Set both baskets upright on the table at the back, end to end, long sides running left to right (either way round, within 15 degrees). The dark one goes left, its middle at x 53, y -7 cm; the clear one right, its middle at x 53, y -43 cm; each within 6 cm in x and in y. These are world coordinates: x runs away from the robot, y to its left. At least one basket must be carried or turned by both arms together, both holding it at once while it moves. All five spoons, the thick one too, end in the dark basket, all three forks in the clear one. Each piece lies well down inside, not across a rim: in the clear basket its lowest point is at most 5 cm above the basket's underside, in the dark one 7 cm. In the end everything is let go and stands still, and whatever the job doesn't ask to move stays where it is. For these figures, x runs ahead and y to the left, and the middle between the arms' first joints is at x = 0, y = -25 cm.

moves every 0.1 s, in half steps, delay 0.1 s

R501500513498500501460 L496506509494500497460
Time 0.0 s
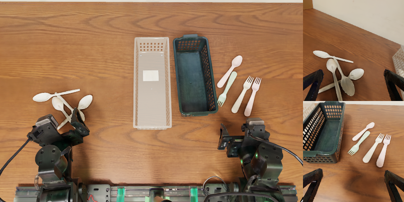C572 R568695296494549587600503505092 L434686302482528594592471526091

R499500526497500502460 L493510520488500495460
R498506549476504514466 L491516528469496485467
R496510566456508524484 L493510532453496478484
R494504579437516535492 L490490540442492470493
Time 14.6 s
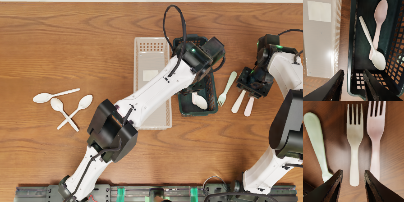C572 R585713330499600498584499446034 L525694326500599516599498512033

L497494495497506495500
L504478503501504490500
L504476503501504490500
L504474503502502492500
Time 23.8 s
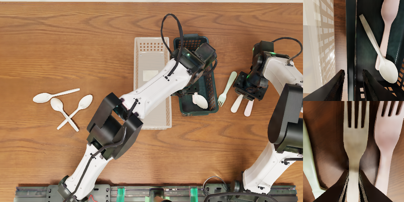C572 R584722330499600498585500448015 L525706329503599514600496507029

L498504497
hold
hold
hold
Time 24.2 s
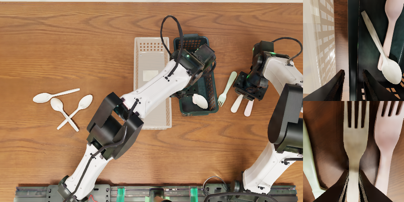C572 R584722330499600498585500448015 L525708328502599513600497507029

hold
hold
L500496500500500500472
L500496500500500500472
L500496500500500500492
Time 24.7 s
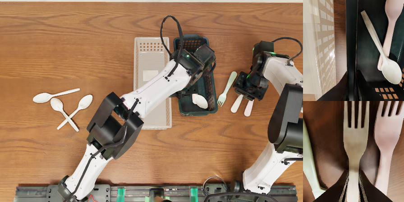C572 R584722330499600498585500448015 L525707328503599513600496507008

L494504501500500504494
L494504501500500504494
L495504503502500503494
L500490504
L506478506
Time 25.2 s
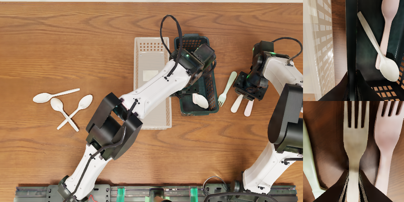C572 R584722330499600498585500448015 L526707328504599513600495507007

L506470465
L506472425
L501476378503496501494
L503476349
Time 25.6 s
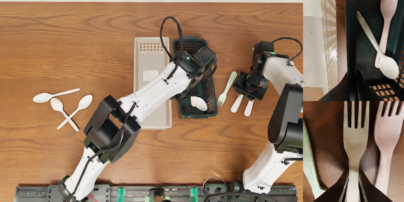C572 R584722330499600498585500448015 L524705322502599512600498506007

L505490369503496498494
L503500400504492495494
L502516446504490495494
L498526471503492498494
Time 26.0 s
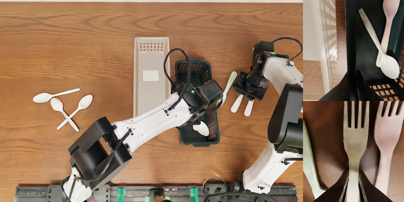C572 R584722330499600498585500448015 L525705302502599512600497505007

L498524485
L496520489501496506494
L494518490502498508520
L494518490502498508520
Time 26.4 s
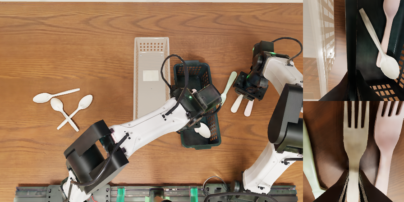C572 R584722330499600498585500448015 L525706301505599513600494507009

L497516490501498506514
L502510495
L503508496
L501504497
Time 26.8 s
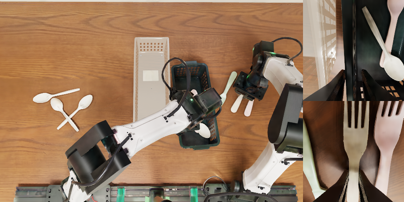C572 R584722330499600498585500448015 L524708300502599514600497508026

R502484508
R503470514
R504424519 L507486505
R505384520506498499490 L514472508
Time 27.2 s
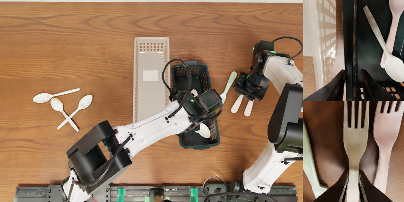C572 R584720329499600495585499448015 L524708299501599514600497508026

R481352520511492499490 L515430510
R459330521517488497490 L518388511503502494500
R411352525521480497490 L501356513506496490500
R364390523521472497490 L480342513507490487500
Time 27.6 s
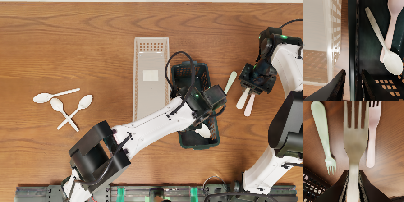C572 R581702328498600492587497451015 L524700299497599511600502509026

R336430514513472499490 L428370519507474484500
R333446509509474500490 L386402529510458481500
R337450511512478500490 L348440528507444484515
R337458511510480501490 L342470520502436487515
